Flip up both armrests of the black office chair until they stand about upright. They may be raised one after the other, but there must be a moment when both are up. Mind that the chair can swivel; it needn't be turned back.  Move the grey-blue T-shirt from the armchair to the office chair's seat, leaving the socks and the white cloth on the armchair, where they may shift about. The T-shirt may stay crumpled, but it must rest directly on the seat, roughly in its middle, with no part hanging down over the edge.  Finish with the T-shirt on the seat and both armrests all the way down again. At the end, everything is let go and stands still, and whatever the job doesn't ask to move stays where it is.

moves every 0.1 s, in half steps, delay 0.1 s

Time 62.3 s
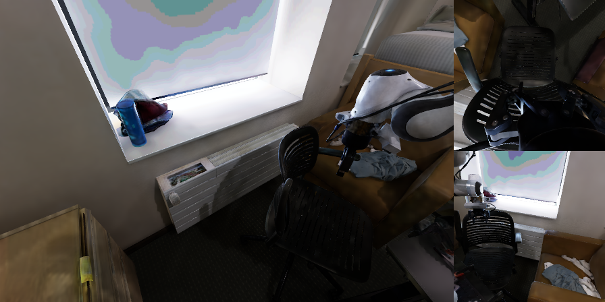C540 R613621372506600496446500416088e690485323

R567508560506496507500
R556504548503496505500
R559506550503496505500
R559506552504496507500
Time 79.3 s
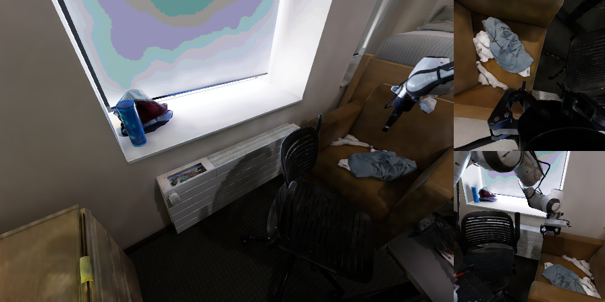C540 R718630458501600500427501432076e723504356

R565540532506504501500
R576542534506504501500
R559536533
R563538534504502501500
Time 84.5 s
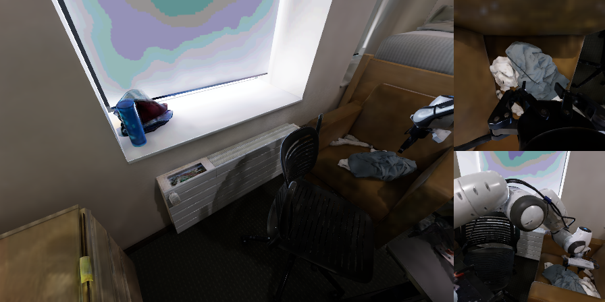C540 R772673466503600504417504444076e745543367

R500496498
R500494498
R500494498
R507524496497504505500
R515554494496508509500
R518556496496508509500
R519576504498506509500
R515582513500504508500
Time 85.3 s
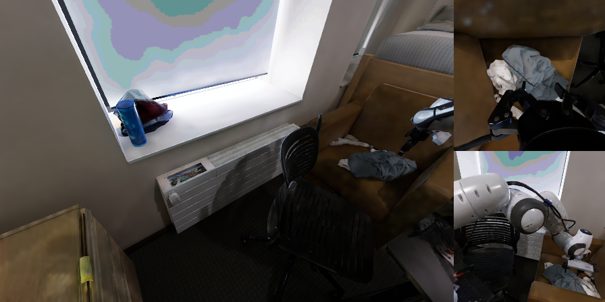C540 R773677463501600501416501447076e746546367

R508572517502502508500
R503570520501500506500
R501562520501500506500
R501554520503500505500
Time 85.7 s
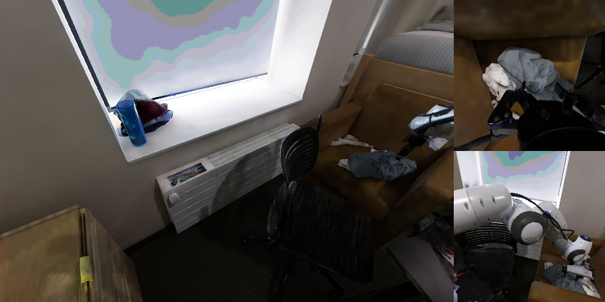C540 R774686463500600500415500448076e747555367

R503548520503500505500
R502542518
R502538516
R502536516
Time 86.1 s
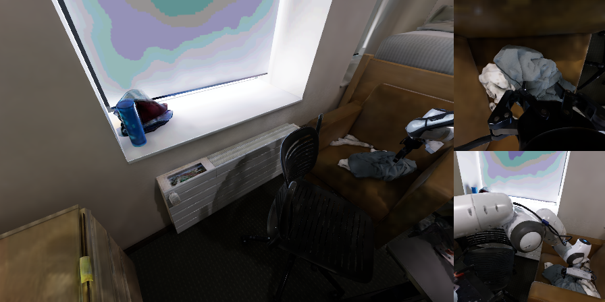C540 R774691463499600500415499448076e746562367

R503534514
R503534514
R503530512
R502524510503500503460
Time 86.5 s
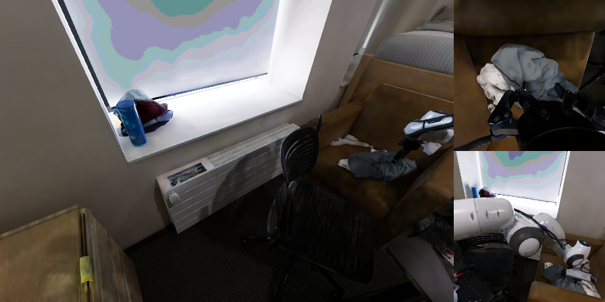C540 R774694464499600500415499448076e746567366

R500520508503500503460
R499518506503500503460
R497520503501500504460
R496524501501500504460
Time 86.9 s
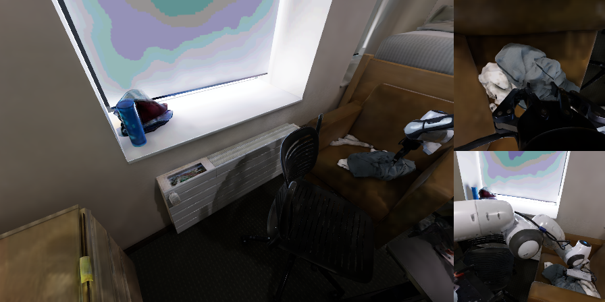C540 R774694465499600501415500448056e746569366

R496520501501500504460
R497514505501500504460
R497506505
R497502505
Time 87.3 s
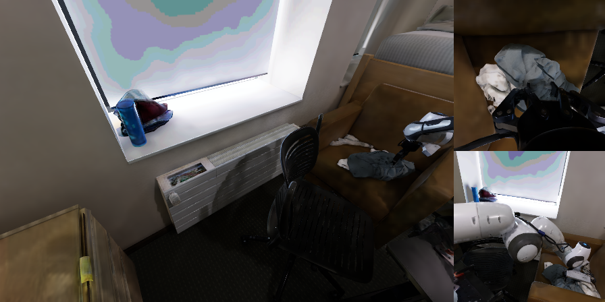C540 R775697465499600500414499448056e746572365

R495502505
R495500505
R495500505
R495500505
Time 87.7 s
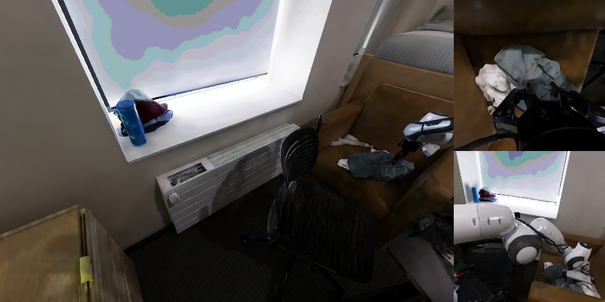C540 R775697465498600500414499448056e746573365

R495498505
R495498505
R495498505
R495498505
R495498505
R495498505
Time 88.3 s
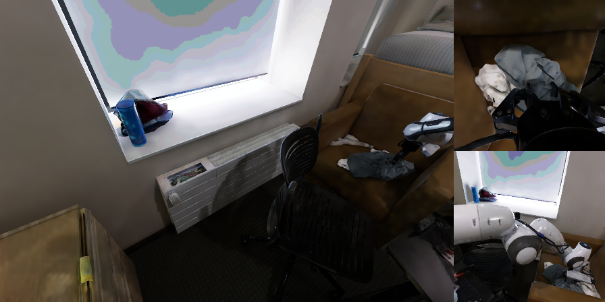C540 R775697465498600500414498448056e746574364

R495498505
R497498505
R497498503
R499498502
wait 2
R500478502
R502458501
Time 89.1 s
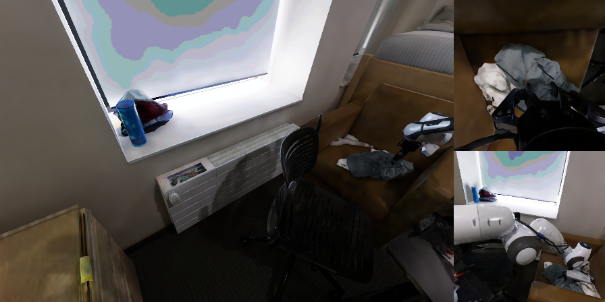C540 R774697465497600501415498448056e746573365

R498430499
R494402493
R489370486
R486344475
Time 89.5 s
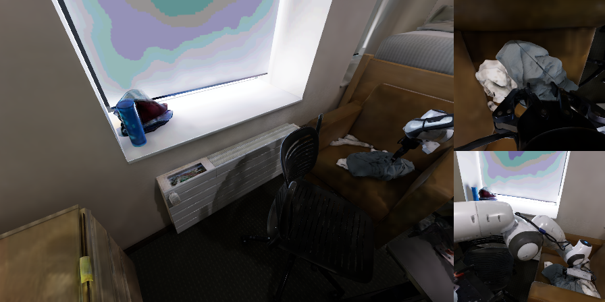C540 R772690467496600502415498447056e746564366

R484328465
R491364461
R491364453
R492362448499504494490
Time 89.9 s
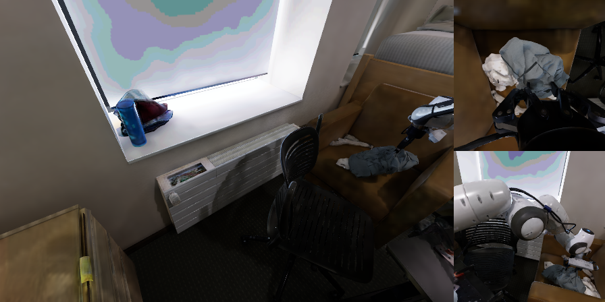C540 R768674468495600502416497446056e746547367

R490348449499506494490
R488332449499506494490
R495366454499508494490
R494364450499508496490
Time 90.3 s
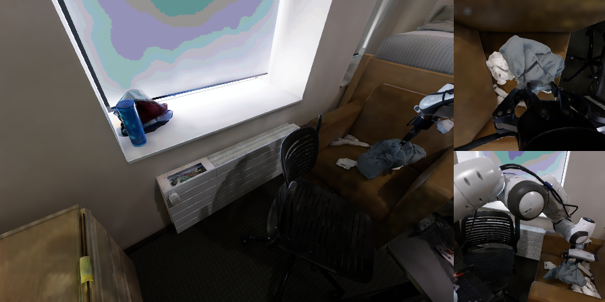C540 R764657466495600502417498444056e745531365

R493362444497510497490
R489348443495510497490
R496376448495510497490
R501410452497510495490
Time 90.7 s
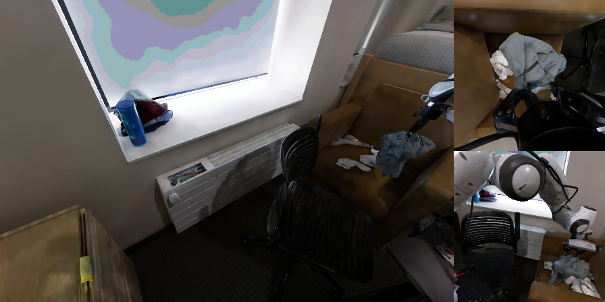C540 R761641465495600503417498444056e743518361

R508446457497510495490
R513472460497512497490
R517480465497512497490
R520476471497512497490
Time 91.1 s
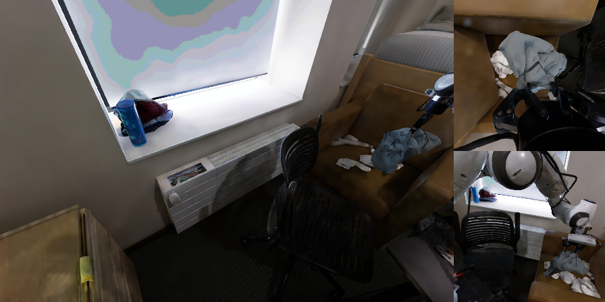C540 R759635462495600502417497444056e741512358

R519474477499508496490
R514478482499506496490
R507486486
R500498492
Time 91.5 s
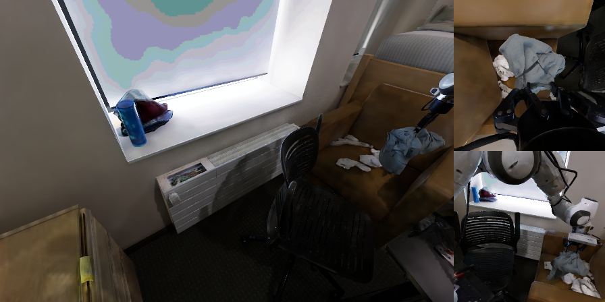C540 R762632460497600501415498448056e741509357

R498504499
R497508503
R499506506
R502504508
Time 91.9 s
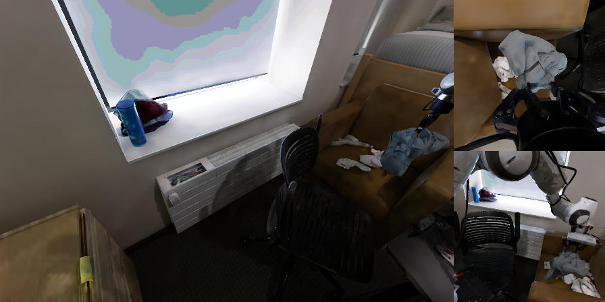C540 R762631458497600501415498448056e741508356

R502504510
R504504509
R504504509
R502504510
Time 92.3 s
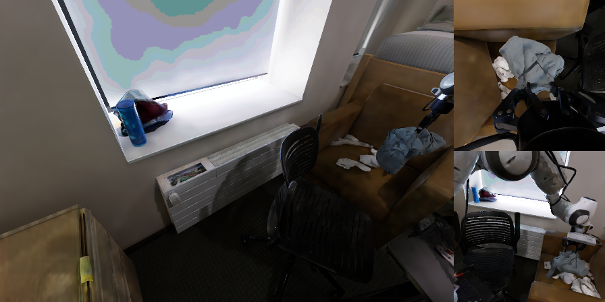C540 R762631458497600500415498448056e741508356

R502504510
R502504508
R502504508
R501504506
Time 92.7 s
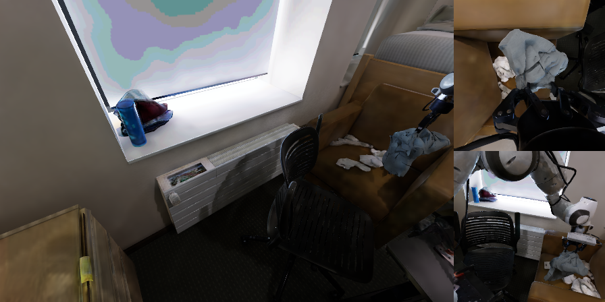C540 R762631458497600501415498448056e741508356

R501502504
hold
hold
hold
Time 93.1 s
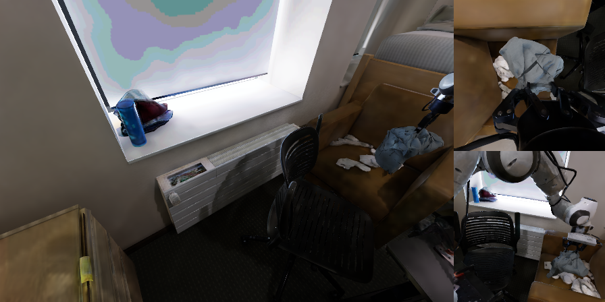C540 R762632459497600501415498448056e741509356

hold
hold
hold
hold
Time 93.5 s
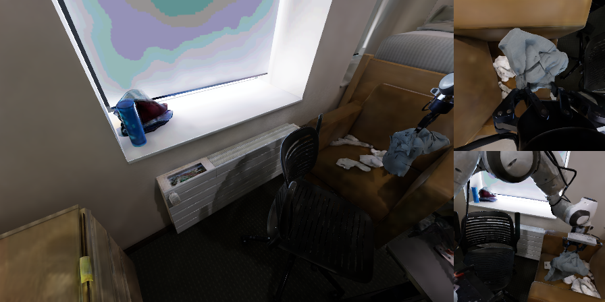C540 R762632459497600501415498448056e741509356

hold
hold
hold
hold
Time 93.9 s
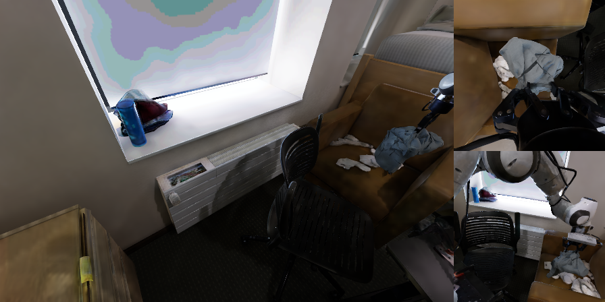C540 R762632459497600501415498448056e741509356

hold
hold
hold
hold
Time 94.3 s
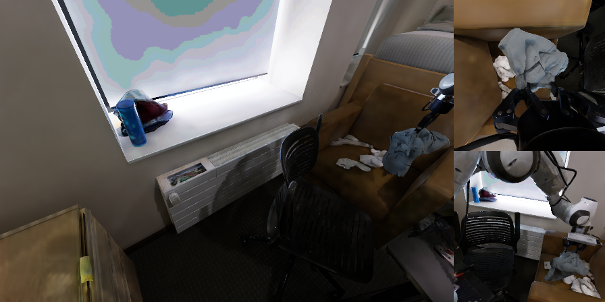C540 R762632459497600501415498448056e741509356

hold
hold
hold
hold
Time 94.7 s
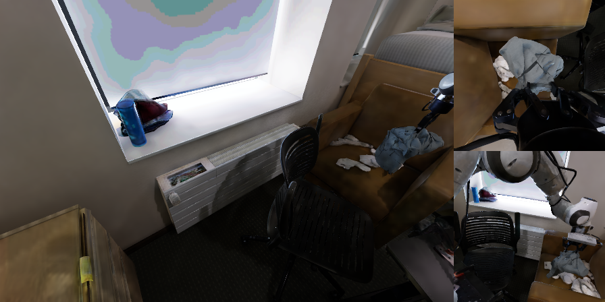C540 R762632459497600501415498448056e741509356

hold
hold
hold
hold
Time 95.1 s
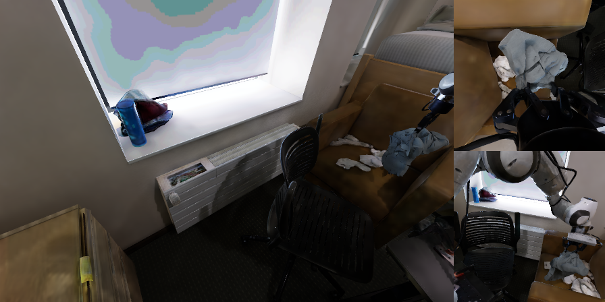C540 R762632459497600501415498448056e741509356

hold
hold
hold
hold
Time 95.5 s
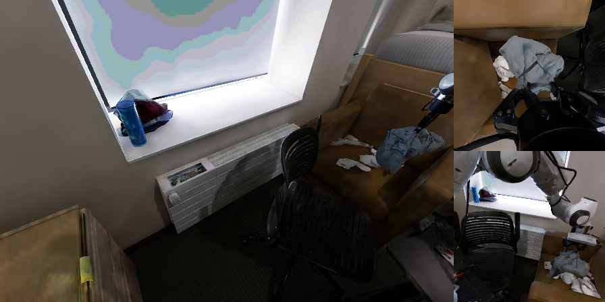C540 R762632459497600501415498448056e741509356

hold
hold
hold
hold
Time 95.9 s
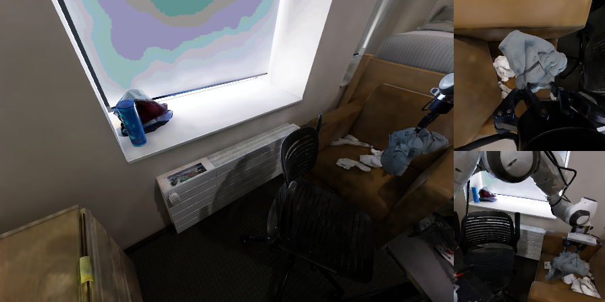C540 R762632459497600501415498448056e741509356

hold
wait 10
R474494486500496500490
R449486473500492500490
R425480462500488498490
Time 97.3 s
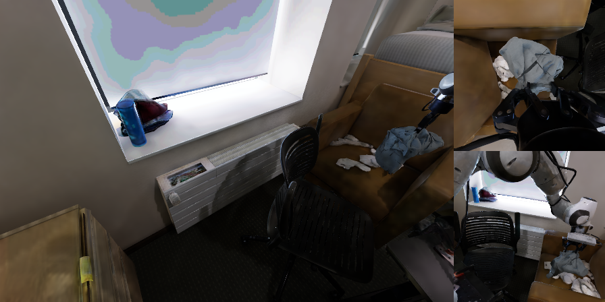C540 R761631458497600501415498447056e740508356

R437480467501490498490
R433478466501490496490
R432478464503490495490
R425478460503490495490
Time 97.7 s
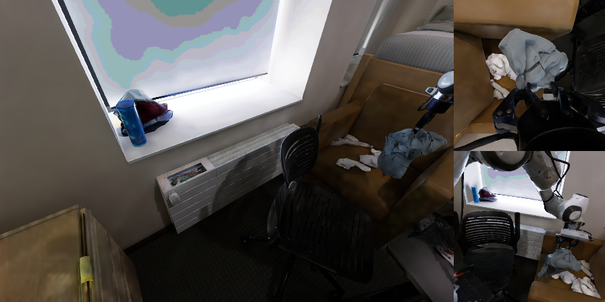C540 R750629453497600498419497442056e737502352

R439482469503494497490
R437480467503494497490
R435478468503494497490
R426478464505492495490
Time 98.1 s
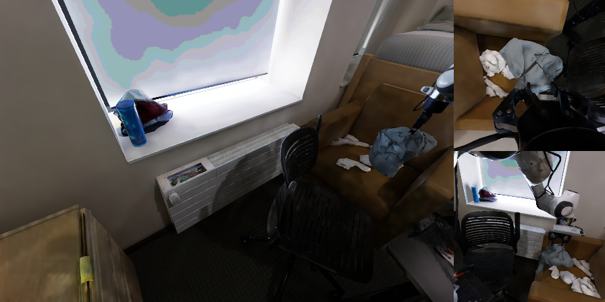C540 R740626447497600497423496436056e733497348

R440482473505496495490
R436480472505496495490
R434478470505496497490
R427476468505494497490
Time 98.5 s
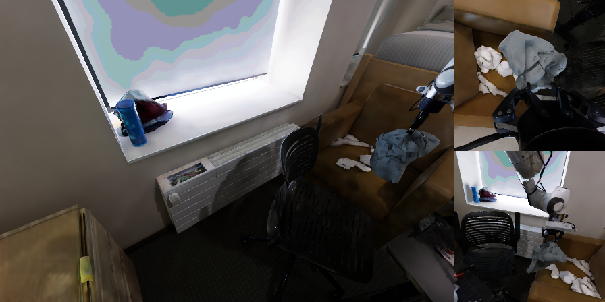C540 R729623440499600496428497431056e729491344

R441480475505496497490
R438480473505496497490
R435482470505496497490
R426482466503494497490
